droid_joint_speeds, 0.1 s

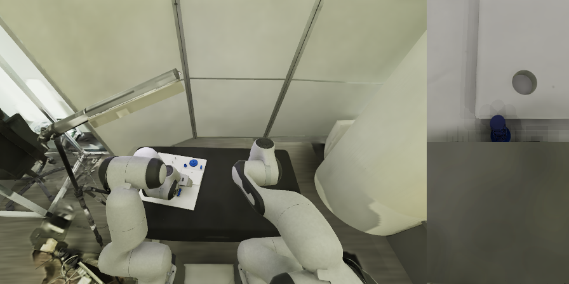R joints 1 -38 1 -159 1 121 45, 332 -240 307, 1 0 -100, 2 -100 0, 78. L joints -4 27 -2 -148 6 189 45, 465 186 29, 25 -6 -97, -21 -98 0, 29. Camera -121 -32 1116, 66 -2 -75, -3 -100 0

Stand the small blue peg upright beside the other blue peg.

[0.00, 0.00, 0.00, 0.00, 0.00, 0.00, 0.00, 0.00, -0.03, 0.01, 0.05, 0.00, 0.14, 0.01, -0.13, 0.64]
